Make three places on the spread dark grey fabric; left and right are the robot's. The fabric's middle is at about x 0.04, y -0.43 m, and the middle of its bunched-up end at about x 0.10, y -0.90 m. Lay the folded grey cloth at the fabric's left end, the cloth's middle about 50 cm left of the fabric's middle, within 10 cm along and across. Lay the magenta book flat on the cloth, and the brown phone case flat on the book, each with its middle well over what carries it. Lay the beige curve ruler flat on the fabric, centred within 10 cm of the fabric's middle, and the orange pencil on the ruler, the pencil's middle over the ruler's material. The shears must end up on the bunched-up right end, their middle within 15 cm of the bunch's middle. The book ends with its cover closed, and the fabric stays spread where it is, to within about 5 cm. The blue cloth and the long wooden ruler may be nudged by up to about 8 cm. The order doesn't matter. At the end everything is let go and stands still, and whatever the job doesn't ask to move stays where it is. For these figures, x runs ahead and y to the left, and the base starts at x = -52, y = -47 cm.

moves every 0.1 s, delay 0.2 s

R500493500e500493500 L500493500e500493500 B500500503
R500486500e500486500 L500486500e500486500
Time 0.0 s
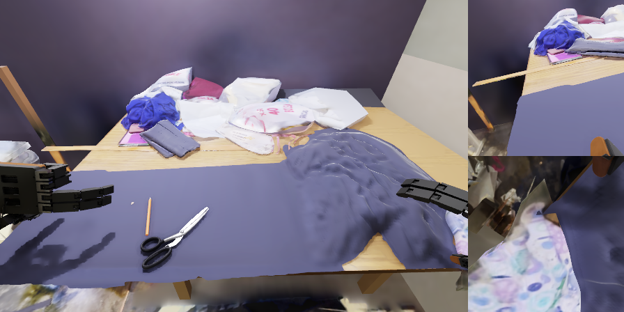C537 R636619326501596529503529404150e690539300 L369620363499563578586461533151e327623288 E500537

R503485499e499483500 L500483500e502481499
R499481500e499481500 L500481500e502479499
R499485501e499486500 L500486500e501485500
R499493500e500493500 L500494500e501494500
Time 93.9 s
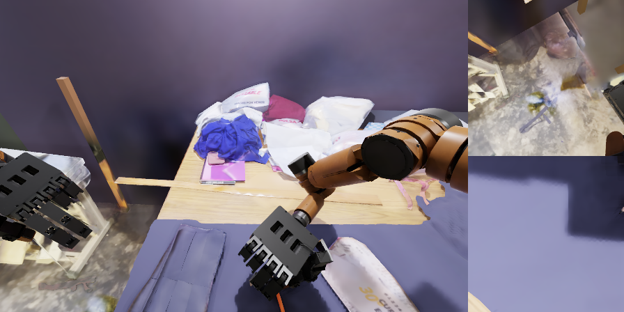C536 R524646304488599491597514520028e580558330 L382616325489599501597511523101e318605299 E500537

R500502500
R500503500
R500502500
hold
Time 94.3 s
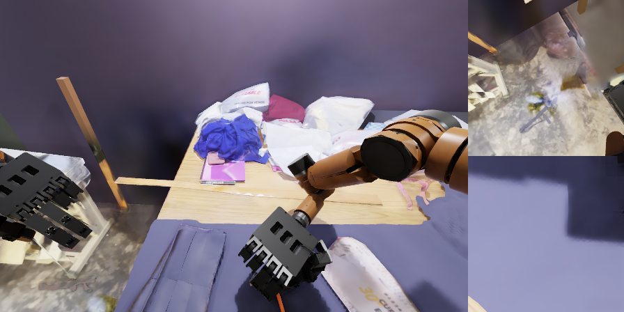C536 R524647304488599491597514520028e580559330 L382616325489599501597511523101e318605299 E500537

R500502499500499499489
R500502499500499498489e502501502
R499502500e502499502
R498502500500501499500
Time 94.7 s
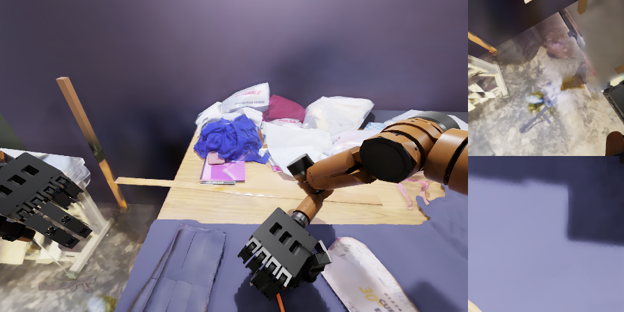C536 R524648304489599491597513521017e579559330 L382616325489599501597511523101e318605299 E500537

hold
R500501500
R500502500
R500502500500500499492
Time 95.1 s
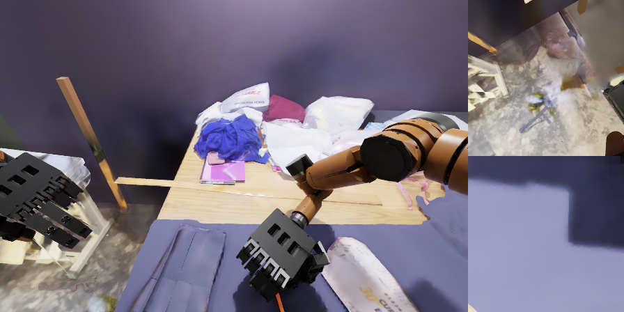C536 R524648304490599491597512520016e580559330 L382616325489599501597511523101e318605299 E500537

R500501500500500499492
hold
hold
hold
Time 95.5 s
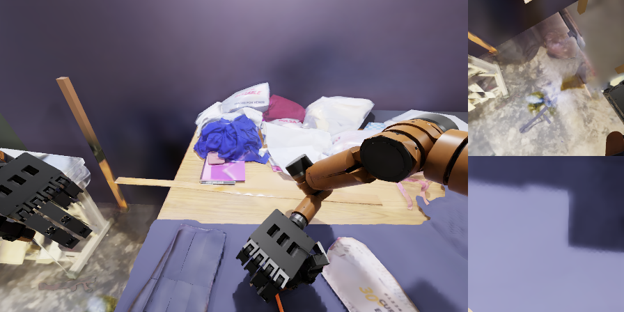C536 R524649303491599491597511520005e580559330 L382616325489599501597511523101e318605299 E500537

hold
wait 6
R502500506500502500500
R503499512500504500500
R503500514500505500500
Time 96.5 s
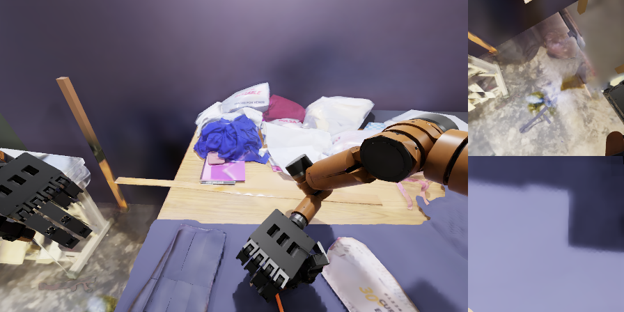C536 R524649304491599491598511519006e580559330 L382616325489599501597511523101e318605299 E500537

R503500514500506500500
R503500514500506500500
R501500508
R501500507500503500500
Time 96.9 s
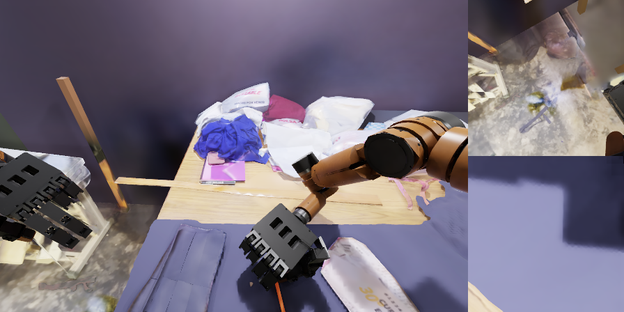C536 R525649310490599492599511512006e583559332 L382616325489599501597511523101e318605299 E500537

R503499511500504500500
R503499514500505500500
R503500514500506500500
R503500514500506500500
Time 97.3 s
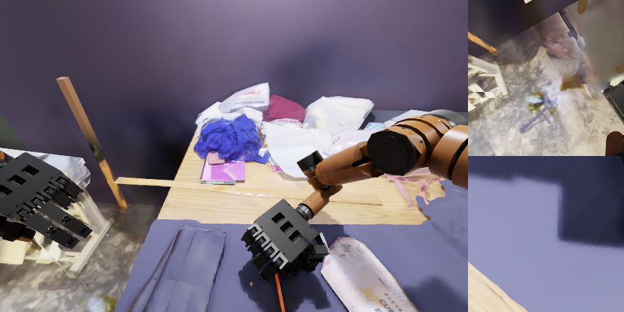C536 R526649315490599493599511505006e586558334 L382616325489599501597511523101e318605299 E500537

R502500508
R501500508500503500500
R502499512500504500500
R503499514500505500500
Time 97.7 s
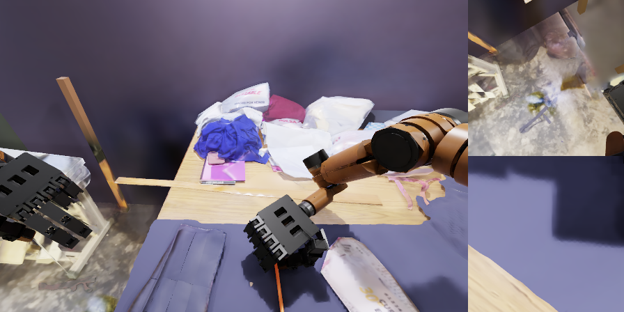C536 R527649319490599493599510499006e588558335 L382616325489599501597511523101e318605299 E500537

R503500514500506500500
R503500513500506500500
R502500507
R502500508500503500500
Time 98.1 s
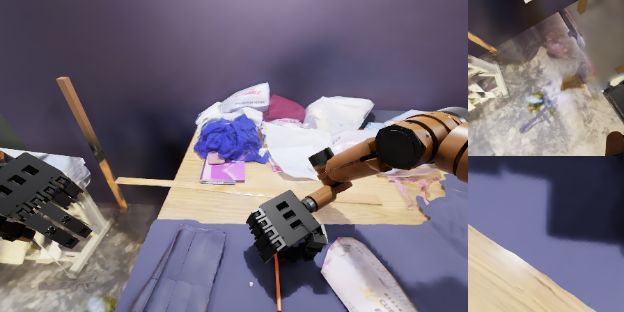C536 R528649325489599494599510491006e591558337 L382616325489599501597511523101e318605299 E500537

R502500512500504500500
R503499514500505500500
R503499514500505501500
R503500514500505501500
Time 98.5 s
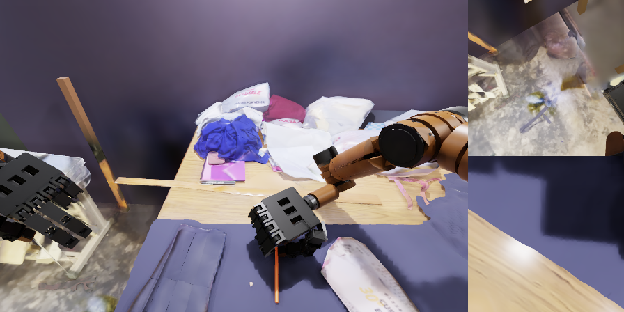C536 R529649329489599495598510485006e594558338 L382616325489599501597511523101e318605299 E500537

R501500507500503500500
R501500507500504500500
R502500512500505500500
R503500514500505500500
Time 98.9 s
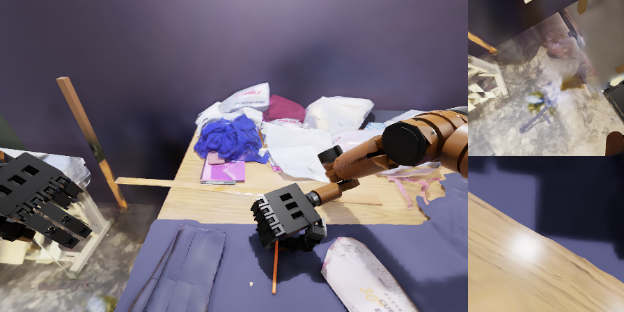C536 R530649333488599496597511480006e596558339 L382616325489599501597511523101e318605299 E500537

R503500514500505500500
R503500513500506500500
R502499507500503500500
R502499508500503500500
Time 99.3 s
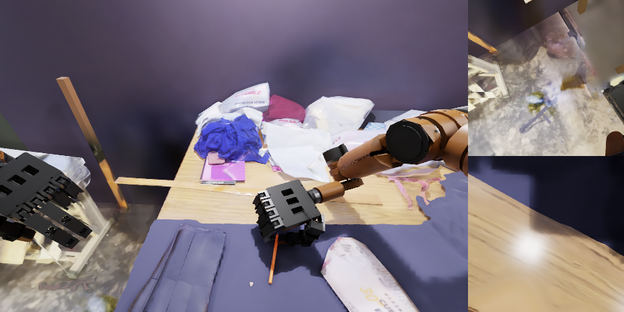C536 R531649339488599497595511472006e598557340 L382616325489599501597511523101e318605299 E500537

R502500512500505500500
R503500514500505500500
R503500514500505500500
R503500513500506500500
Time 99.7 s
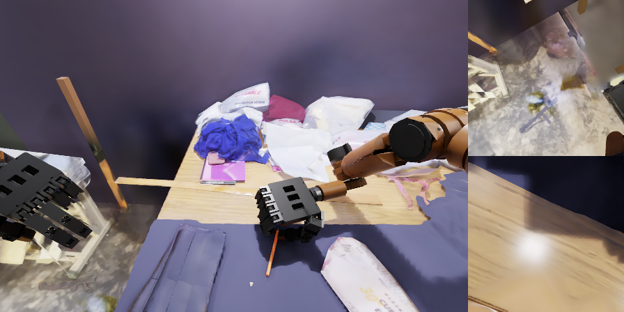C536 R532649343488599497594511467006e600557341 L382616325489599501597511523101e318605299 E500537

R502499507500503500500
R502499508500503500500
R502500512500505500500
R502500512500505500500
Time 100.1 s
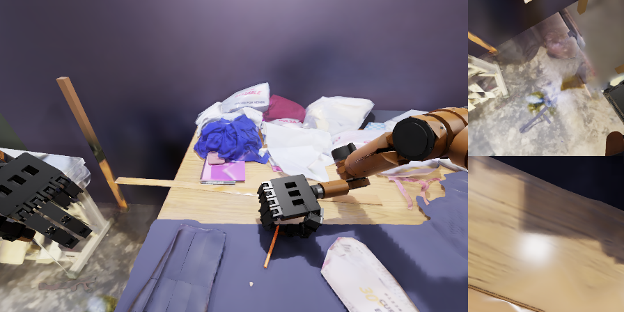C536 R533649348488599498591511461006e603557341 L382616325489599501597511523101e318605299 E500537

R502500511500504500500
R502500509500503500500
R502499508500503500500
R501499507
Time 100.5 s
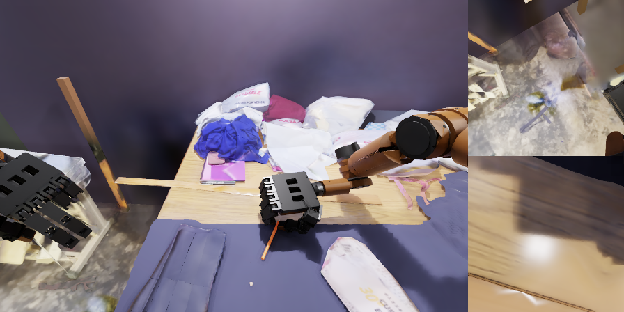C536 R534649353488599499589511455006e604556342 L382616325489599501597511523101e318605299 E500537

R501500506500503500500e498501499
R502500506500503500500
R502500505500502500500
R501500506
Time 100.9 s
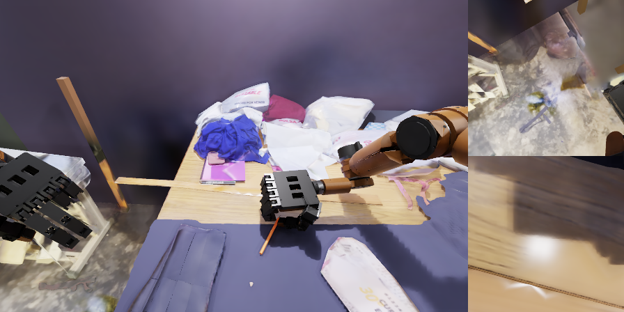C536 R534649356488599499587511451006e605556342 L382616325489599501597511523101e318605299 E500537

R501500505500502500500
R501500504
R500499504500502500500
R500500504
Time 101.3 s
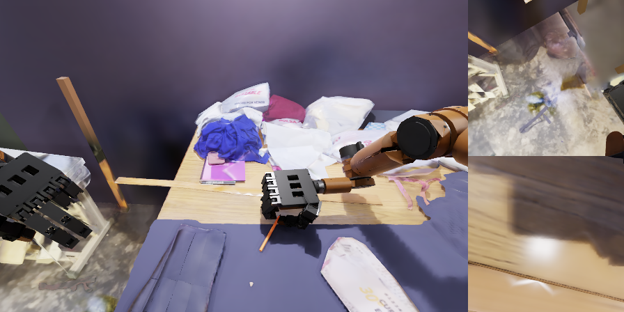C536 R535649358488599500585511449006e605556342 L382616325489599501597511523101e318605299 E500537

R501500503
R501500503500501500500
R500499503
R500499502500501500500
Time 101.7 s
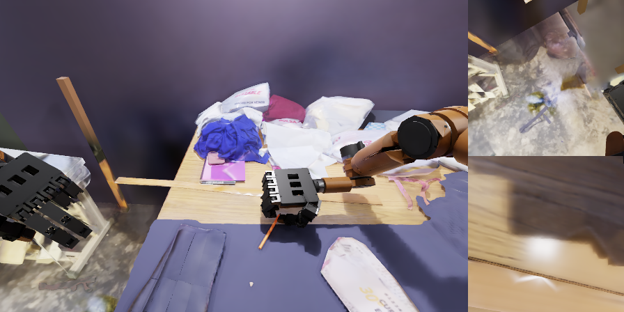C536 R535649359488599500584511447006e606556342 L382616325489599501597511523101e318605299 E500537

R501500502
R501500503500502501500
R500500503
R500500502
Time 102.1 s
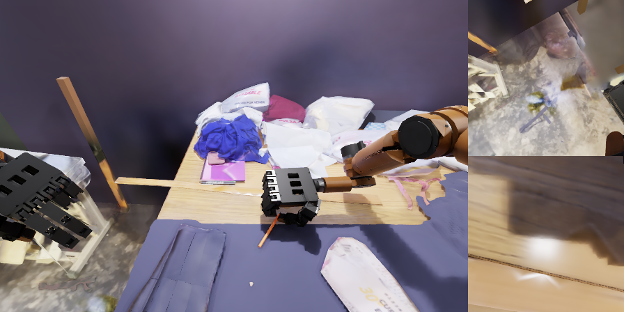C536 R535649360488599501583511446006e606556342 L382616325489599501597511523101e318605299 E500537

R500500502
R501500502500501500500
R501500502
R500499503500501500500
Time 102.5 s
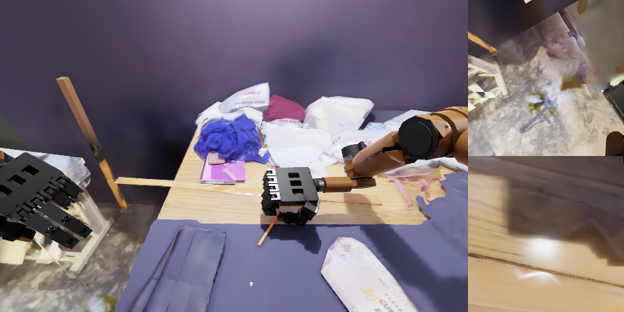C536 R535649361487599501583511445006e606557342 L382616325489599501597511523101e318605299 E500537

R500499502
hold
hold
hold
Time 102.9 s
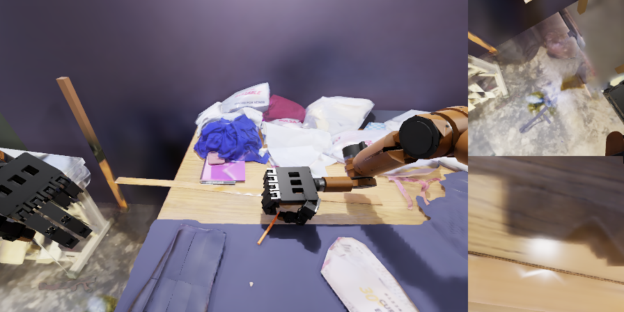C536 R536649362487599501582511444006e607557342 L382616325489599501597511523101e318605299 E500537

hold
R500499500500500500516
R500499500500500500516
R499500500502501503500
R498500500504501506500
R499501500503501506500
R500501500502500503500
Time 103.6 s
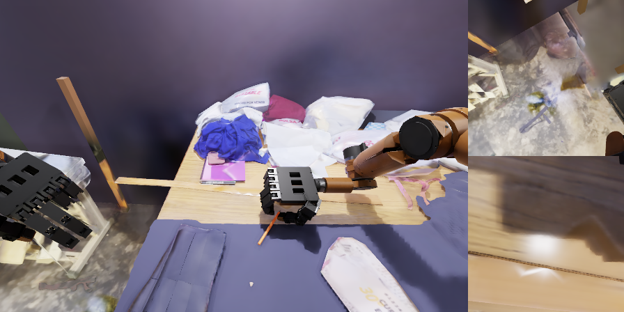C536 R535648362484599504581515444022e607557343 L382616325489599501597511523101e318605299 E500537

hold
R500500500500500500490
R500500500500500500490
hold
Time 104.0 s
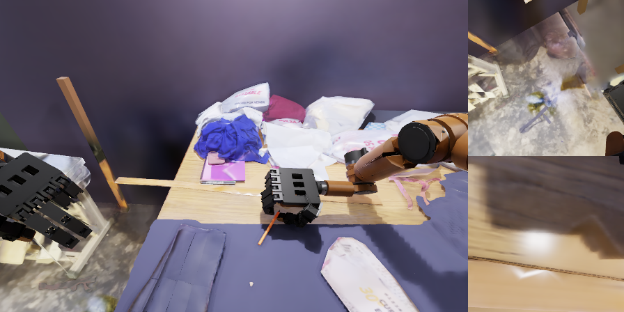C536 R535648362480598506580520444014e608560343 L382616325489599501597511523101e318605299 E500537

hold
hold
hold
hold
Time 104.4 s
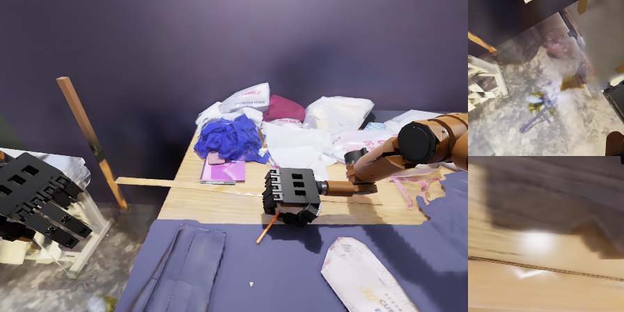C536 R535648362480598506580520444012e608560343 L382616325489599501597511523101e318605299 E500537

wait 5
R500498500
R500495500
R500492500
R500491500
R500487500
R500483500
R500489501
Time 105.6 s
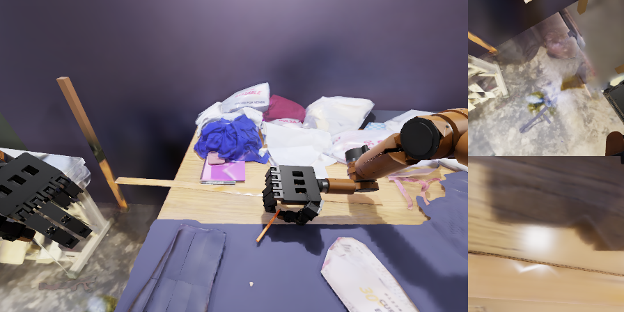C536 R535645362480598506580520444012e608557343 L382616325489599501597511523101e318605299 E500537

R500497501
hold
hold
R505499497
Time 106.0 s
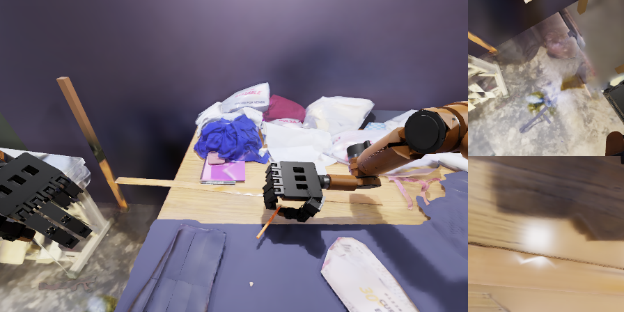C536 R535641362480598506580520444012e609553343 L382616325489599501597511523101e318605299 E500537

R510498493
R516496490499499500500
R521495487
R528497482500498500500
R534498477500497500500
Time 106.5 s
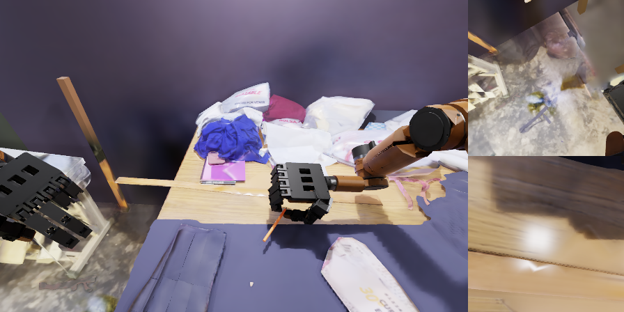C536 R540640359480598505581520445012e611552343 L382616325489599501597511523101e318605299 E500537

R535499475
R534499474500498500500
R534500473500497500500
R533500473500498499500
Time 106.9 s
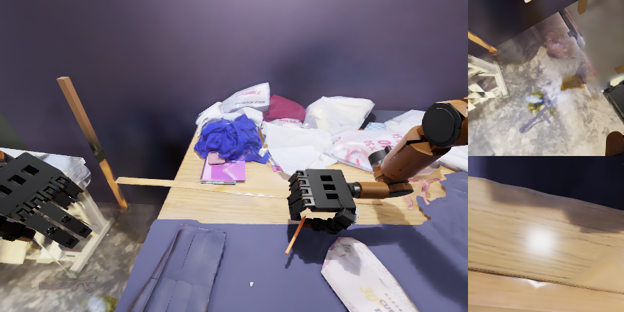C536 R554640348479598505583520448012e617549343 L382616325489599501597511523101e318605299 E500537

R532500471499498499500
R531500471499497500500
R531501470
R531501469500498500500
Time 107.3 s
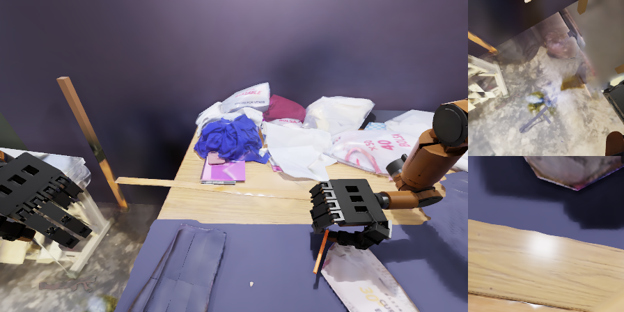C536 R569639336479598504585520451012e622550344 L382616325489599501597511523101e318605299 E500537

R530501468499497500500
R529501467499497500500
R528502466e522508500
R527503466499498499500e526507499
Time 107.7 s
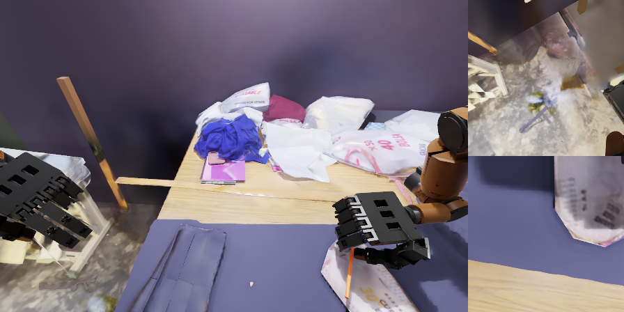C536 R582640323479598504587521455012e627554344 L382616325489599501597511523101e318605299 E500537

R521505473
R517509477499498500500
R510508487
R503505497e513500499
